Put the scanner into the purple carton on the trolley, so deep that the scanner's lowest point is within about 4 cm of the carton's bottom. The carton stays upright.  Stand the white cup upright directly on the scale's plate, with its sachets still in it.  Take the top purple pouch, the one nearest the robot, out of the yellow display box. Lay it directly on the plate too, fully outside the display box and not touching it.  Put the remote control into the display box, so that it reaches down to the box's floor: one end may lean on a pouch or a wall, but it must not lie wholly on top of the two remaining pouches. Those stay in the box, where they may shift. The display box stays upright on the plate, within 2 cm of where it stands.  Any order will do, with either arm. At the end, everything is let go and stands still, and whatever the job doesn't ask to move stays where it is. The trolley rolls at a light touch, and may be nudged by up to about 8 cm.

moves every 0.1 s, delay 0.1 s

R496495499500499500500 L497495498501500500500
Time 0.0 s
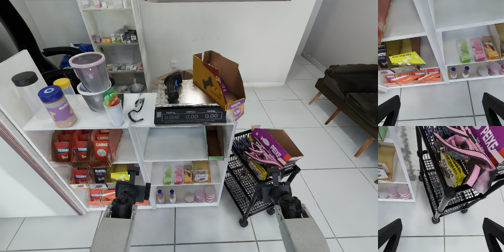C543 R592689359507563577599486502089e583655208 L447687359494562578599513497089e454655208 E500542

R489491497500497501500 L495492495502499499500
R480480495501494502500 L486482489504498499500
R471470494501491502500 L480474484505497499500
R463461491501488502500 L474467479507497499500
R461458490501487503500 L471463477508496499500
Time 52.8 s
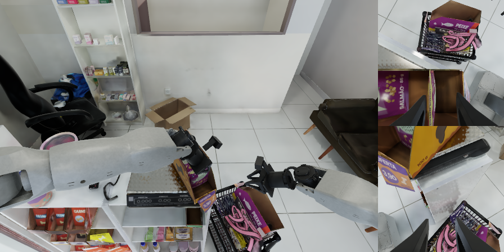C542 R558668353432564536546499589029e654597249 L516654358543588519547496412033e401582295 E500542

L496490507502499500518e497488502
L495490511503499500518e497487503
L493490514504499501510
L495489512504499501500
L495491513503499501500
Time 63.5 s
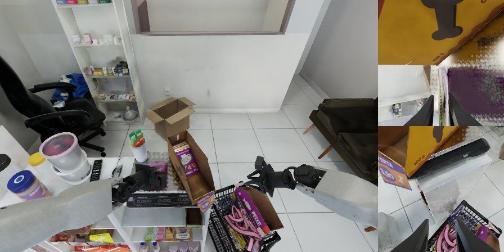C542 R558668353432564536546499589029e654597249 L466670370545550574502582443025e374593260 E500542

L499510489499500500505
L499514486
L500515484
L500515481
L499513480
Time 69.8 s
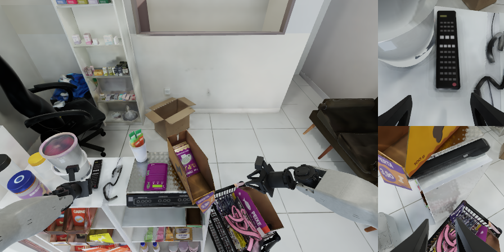C542 R558668353432564536546499589029e654597249 L379697367486570570598501518063e368594243 E500542

L502512514
L504518519
L506522524
L508525524500501499500
L506524520
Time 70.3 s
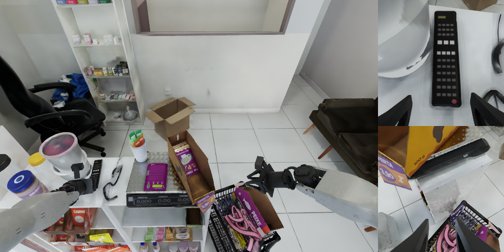C542 R558668353432564536546499589029e654597249 L378703374486570570598500519063e373600249 E500542

L503523515
L502519510
L499515506
L499509503
L497505502
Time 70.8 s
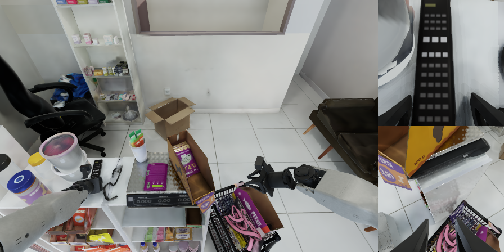C542 R558668353432564536546499589029e654597249 L381715381488571570598499518063e383609257 E500542

L498502502500500500460
L498501500500500501460
L502500500500501500460
L502500500500500500460
L502500500500500500460
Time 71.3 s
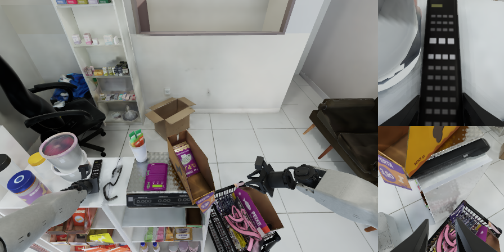C542 R558668353432564536546499589029e654597249 L378715381487570570598500518044e384609257 E500542

L502500500500500500460
L504496498
L506492496500501500490
L510481491501503500490
L510471486501503500490
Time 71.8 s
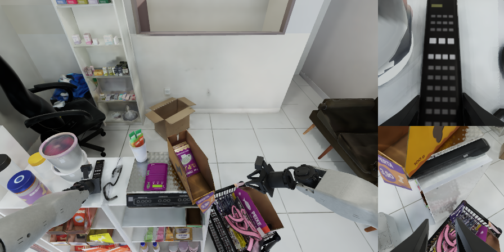C542 R558668353432564536546499589029e654597249 L383714381489571570599499516044e382608256 E500542

L509461479502503501490
L510456474503504501490
L515455470505505501490
L517455468505505501490
L518456466505505501490
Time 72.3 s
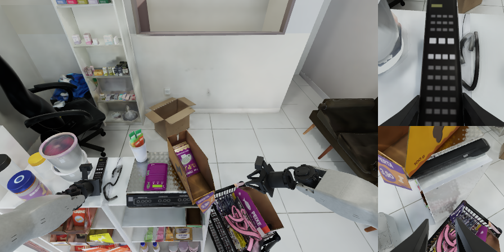C542 R558668353432564536546499589029e654597249 L393696369494568573600499508044e369596245 E500542

L519455467505505501490
L518455467505504501490
L519456468505504501490
L525460471505504500490
L529464474505503500490
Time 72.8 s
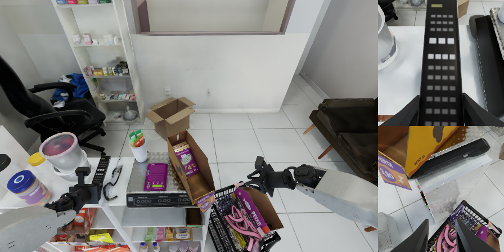C542 R558668353432564536546499589029e654597249 L405676354500561579600500500044e360582233 E500542

L531473482504502500490
L534481487503501500490
L534484490
L536486492503500499490
L537486493503501499490
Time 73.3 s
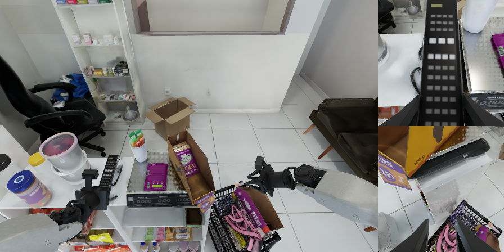C542 R558668353432564536546499589029e654597249 L418666346501558582600501498044e358578230 E500542

L537487493503500500490
L524491495
L526491496e503503509
L529489494502500499490e504505511
L533483497503499500490
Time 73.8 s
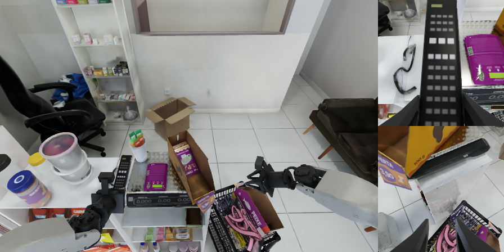C542 R558668353432564536546499589029e654597249 L435663341501556583600501498044e360583234 E500542

L527482502504500499490
L529485500503501498490
L529487496
L533486494503499500490
L528489496
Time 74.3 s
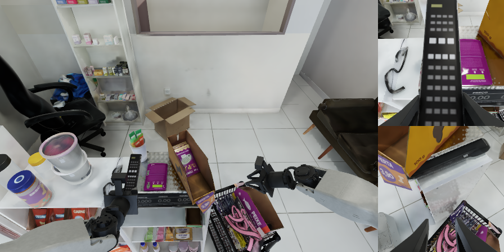C542 R558668353432564536546499589029e654597249 L448657339499553585600501500044e363588238 E500542

L530490496
L529489495502500500490
L533485495
L529491493
L531498486499500500490e546587439
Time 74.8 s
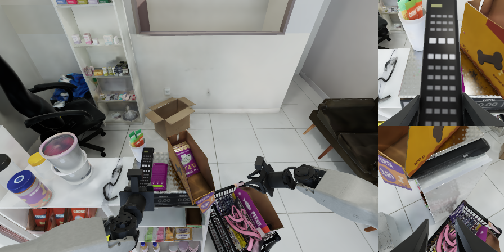C542 R558668353432564536546499589029e654597249 L460651340500548588600500500044e368596241 E500542

L537496484500498500490e565604427
L545489484e584615420
L540489484501497500490e585609420
L544489487501495500490e602613420
L546491490500493500490e617614421
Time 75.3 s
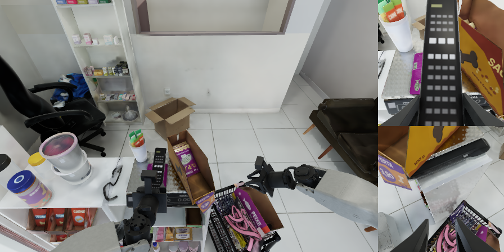C542 R558668353432564536546499589029e654597249 L471649338504547588600500495044e376612235 E500542

L546492493500492500490e626608425
L547493503500490500490e634601437
L548494512500489500490e640592448
L547496519499488501490e642582459
L539497518499489501490e633570461
